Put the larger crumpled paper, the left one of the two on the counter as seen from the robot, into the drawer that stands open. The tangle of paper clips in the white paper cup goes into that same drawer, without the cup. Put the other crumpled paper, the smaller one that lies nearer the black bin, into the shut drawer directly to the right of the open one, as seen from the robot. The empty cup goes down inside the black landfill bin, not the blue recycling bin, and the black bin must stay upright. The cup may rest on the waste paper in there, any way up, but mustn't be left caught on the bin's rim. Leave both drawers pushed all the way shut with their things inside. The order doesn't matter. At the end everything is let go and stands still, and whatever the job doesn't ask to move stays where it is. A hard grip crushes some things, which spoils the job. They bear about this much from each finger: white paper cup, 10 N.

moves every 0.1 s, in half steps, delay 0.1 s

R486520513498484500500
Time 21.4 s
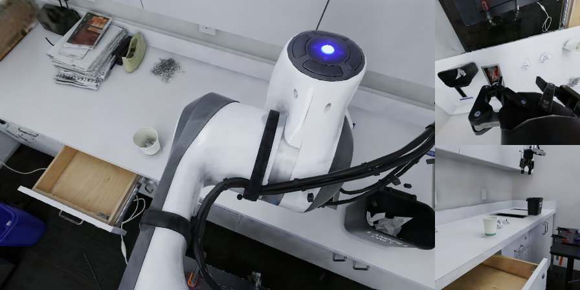C565 R527626302507599509418501557088e479557183

R471540527498466500500
R459556540498452500500
R452566547498446500500
R450568549498444500500
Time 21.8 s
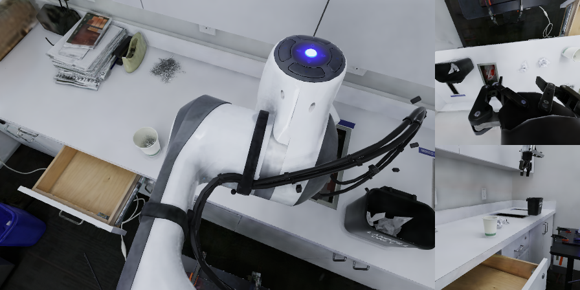C565 R523631305506599509410502544088e480557185

R450568549498442500500
R450566549498442500500
R450564549498442500500
R450564549498442500500
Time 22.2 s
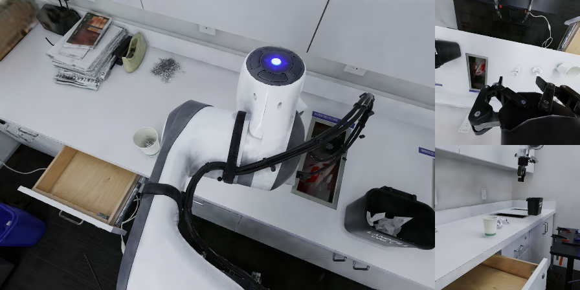C565 R516642312505600508401503517088e483556191

R450564549498442500500
R450564549500442500500
R450564551500442500500
R452564551498442502500
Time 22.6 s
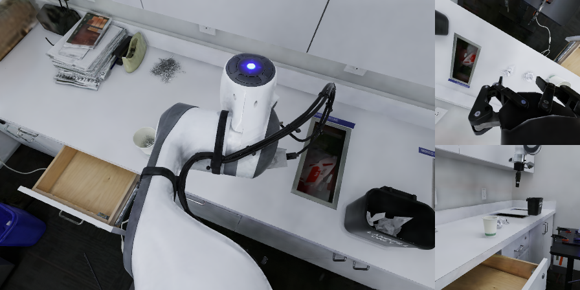C565 R509651318503600507401504488088e485556199

R450562551498440502500
R452560553498440502500
R451558557498442500500
R451558559498442500500
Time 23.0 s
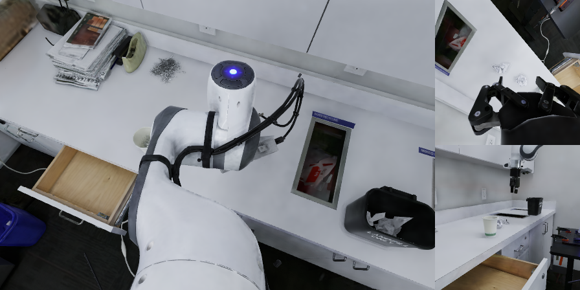C565 R502662324502600505409504460088e486557207

R451560561500442500500
R451560561500442502500
R453560561498442502500
R453560561498442502500
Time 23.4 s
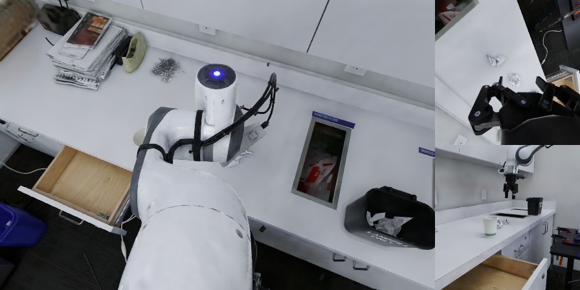C565 R494673330501600504426503433088e487560218

R452560563498442500500
R450560565498442500500
R452562565498442500500
R457558561500444498500
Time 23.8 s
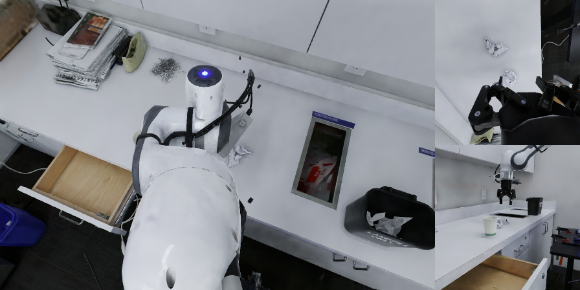C565 R487681336499600501445501416088e487563228

R465552556500450498500
R472542551500456498500
R483526540500470498500
R488518537502474498500
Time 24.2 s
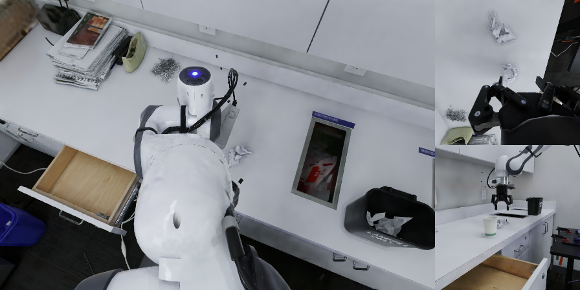C565 R481689341499600500466499406088e487567236

R490514531502476496500
R489514529502478496500
R489512527502480496500
R489512527502482498500
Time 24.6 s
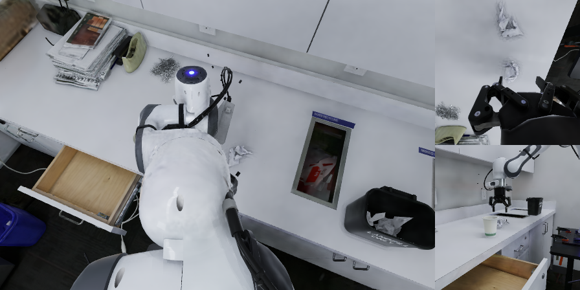C565 R479692344499600499476499403088e487570240

R491512525502482498500
R491512525502482498500
R493512525502484498500
R495506522502488498500
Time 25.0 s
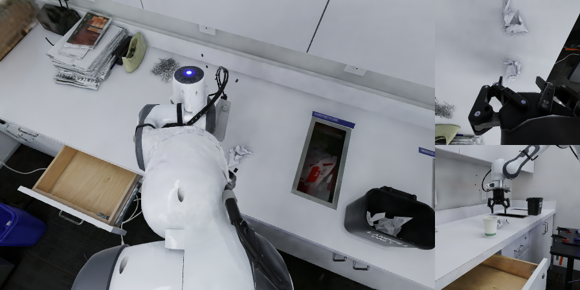C565 R477694346499600499482499402088e487571242

R498502520502492498500
R500498516502494496500
R500498514502494496500
R501496512502494496500
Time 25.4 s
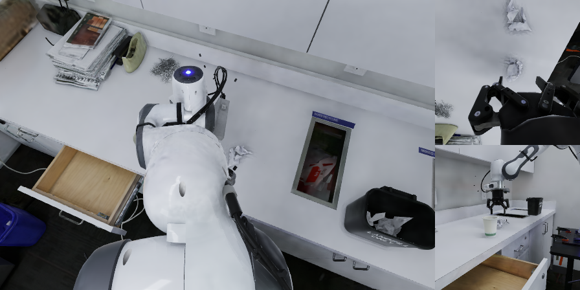C565 R477695347499600499484499401088e487572244

R499498512
R499498510
R499500508
R502500504
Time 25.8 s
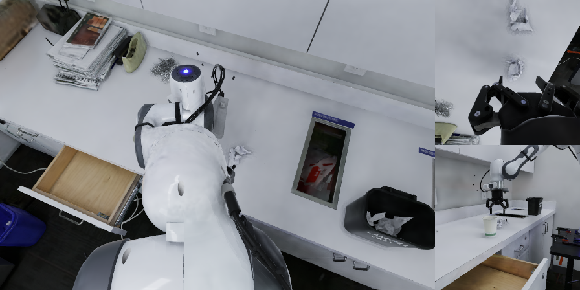C565 R477695348500600499486499401088e487572244

hold
hold
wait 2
R502530496
R505560494500502500500
